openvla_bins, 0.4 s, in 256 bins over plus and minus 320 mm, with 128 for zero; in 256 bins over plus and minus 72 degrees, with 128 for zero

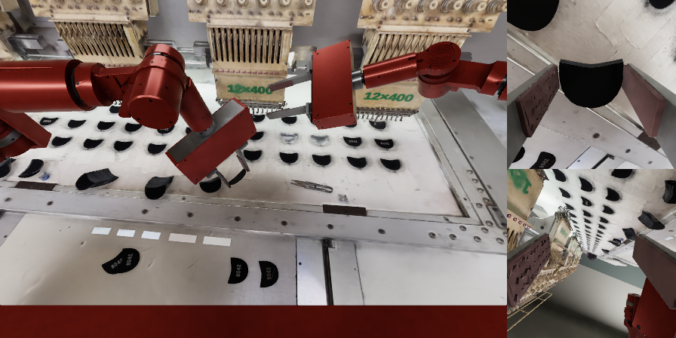R 47 -154 547, -86 9 50, -8 95 -30, 67. L -41 13 567, 25 49 83, 74 -66 17, 51. Base. Head 0 52. Camera 534, 0 -62 -78

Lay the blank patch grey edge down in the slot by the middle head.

128 128 128 128 128 128 181 132 65 116 95 159 50 131 128 128 128 128 128
